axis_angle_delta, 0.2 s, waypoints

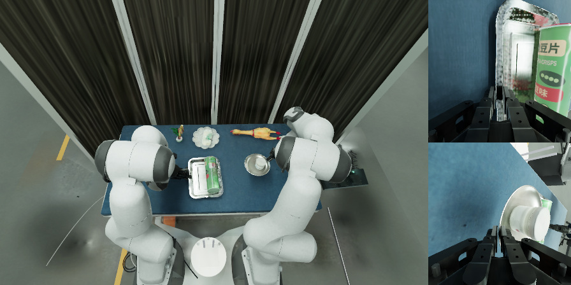R 458 -321 129, -30 63 -72, -29 65 70, 5. L 383 132 29, 8 -62 -78, 10 -78 62, 11. Camera -167 -4 1185, 57 -1 -82, 2 -100 2

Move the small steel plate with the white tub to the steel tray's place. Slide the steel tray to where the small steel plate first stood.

right position: 0.0 -0.1 0.2; rotation: -0.86 -0.43 0.27 0.4; gripper: 0.0
left position: 1.1 -5.0 0.0; rotation: 0.35 0.09 0.93 2.2; gripper: 0.0
